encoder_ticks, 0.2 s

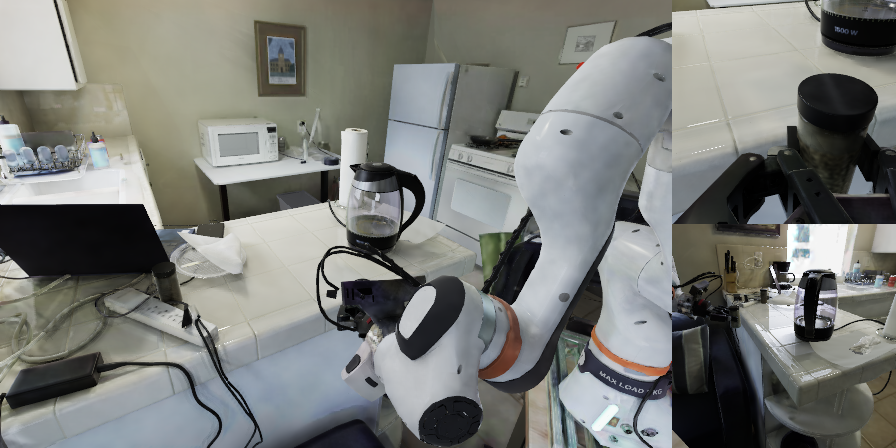R joints 36 14 13 -133 -76 97 -32, 476 184 622, 62 -73 -28, -76 -65 -1, 43. Camera 263 686 1044, 44 -80 -42, -87 -50 3
2462,2212,2199,540,1185,3149,1683,43

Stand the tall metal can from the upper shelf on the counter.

2450,2232,2184,674,1182,3151,1554,3
